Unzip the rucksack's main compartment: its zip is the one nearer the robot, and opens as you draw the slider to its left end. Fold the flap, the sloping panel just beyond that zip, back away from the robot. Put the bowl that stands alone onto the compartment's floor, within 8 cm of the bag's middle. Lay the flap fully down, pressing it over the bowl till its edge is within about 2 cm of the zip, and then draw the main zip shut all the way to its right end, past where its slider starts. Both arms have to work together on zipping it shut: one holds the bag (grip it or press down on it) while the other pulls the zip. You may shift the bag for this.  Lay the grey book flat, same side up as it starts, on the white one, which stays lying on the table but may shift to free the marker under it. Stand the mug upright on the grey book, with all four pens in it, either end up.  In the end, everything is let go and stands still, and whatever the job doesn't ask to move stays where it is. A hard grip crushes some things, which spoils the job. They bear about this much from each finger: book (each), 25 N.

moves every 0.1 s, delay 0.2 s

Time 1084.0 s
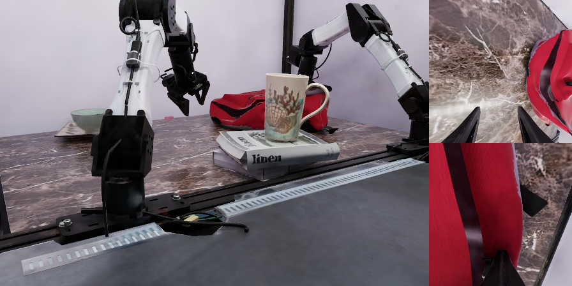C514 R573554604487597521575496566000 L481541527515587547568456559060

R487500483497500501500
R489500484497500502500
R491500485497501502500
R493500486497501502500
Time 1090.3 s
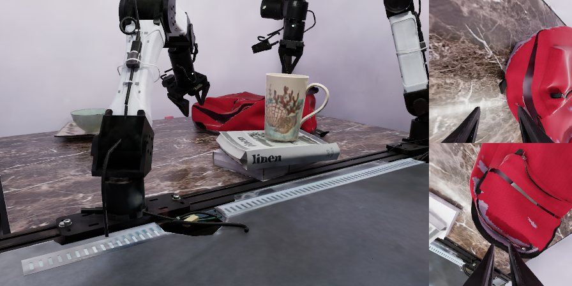C514 R550515530490599507523495597024 L481541527515587547568456559060

R501496516507503500500
R500496513506503501500
R498496510504502502500
R497496507503501502500
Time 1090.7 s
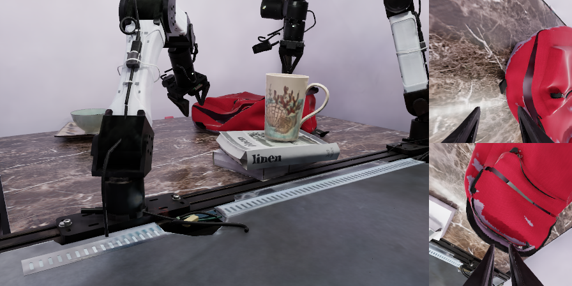C514 R551515532492599512524490597024 L481541527515587547568456559060

R497497505
R498497503
R498497502
R499497501
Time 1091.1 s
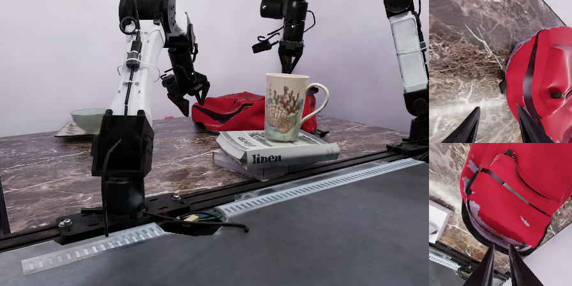C514 R551515534492599515525488596024 L481541527515587547568456559060

R499497500
R499497500
R499498499
hold
hold
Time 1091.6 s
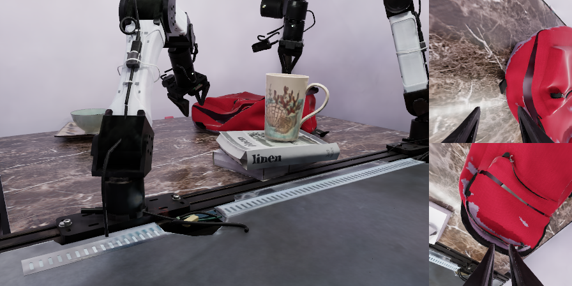C514 R550515534491598515525488596024 L481541527515587547568456559060

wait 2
R505502503499498498500 L513495508503500494491
R511504506499495496500 L526491516506501488491
R514505508499494495500 L532489520508502486482
R518507509499494493500 L535490522510503481482
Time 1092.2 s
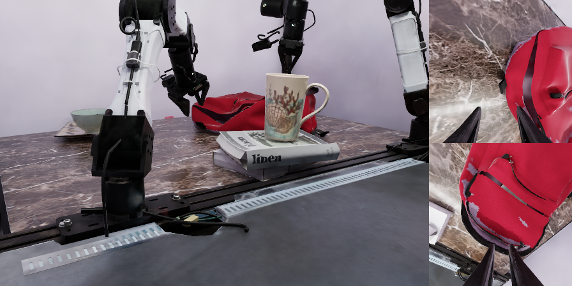C514 R551514536491598515525487596024 L483540528519586548565452559049

R520509509499494492500 L540493522512504478482
R523510509498495491500 L543499520510505478482
R526512510498496490500 L544506515508505480482
R528514510498496489500 L539511514505505486483
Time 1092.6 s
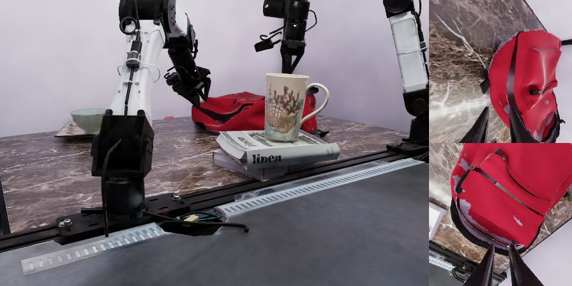C514 R554514540492598516523487596024 L489538532532577555557438554026

R529516509497496489500 L533521512502504491487
R523514504497496490500 L526531511499503495490
R518511500498496491500 L521534511498502498495
R513509496498496493500 L520528514
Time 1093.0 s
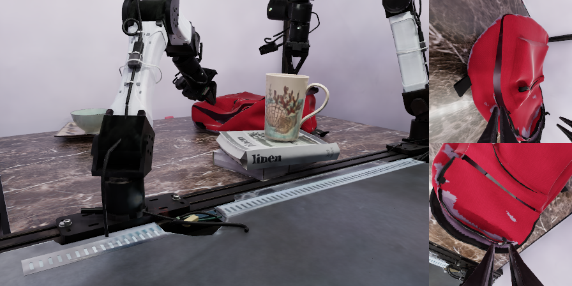C514 R559516545496599515523486596024 L497542535540572556551431552000

R511509494498497493500 L521521517501503499500
R511509494497497494500 L518511515502503499500
R510508494497497494500 L514507511502502499500
R509507495498498494500 L512508508
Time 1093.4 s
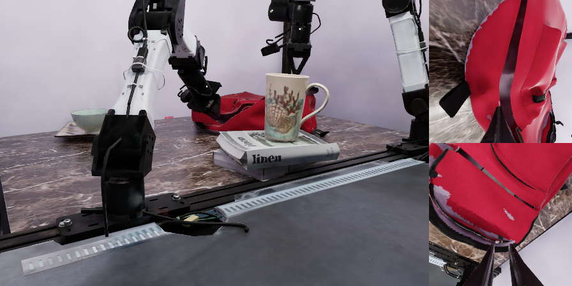C514 R560517545498599515521486597024 L500548538541573555551432552000

R506504496499498496500 L513509509
R503503498 L514512511
R501502499 L515515511
L516517511
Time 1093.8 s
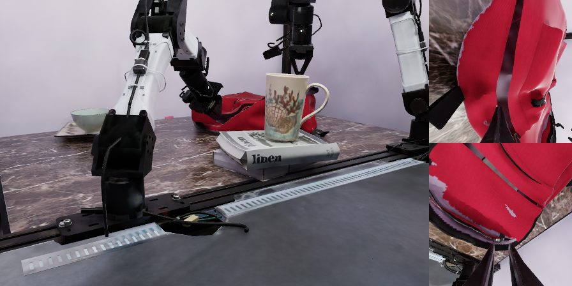C514 R562518544501599514519486597024 L501548540541572555551431552000

L515516511
L515515511
L515514511
L514513511
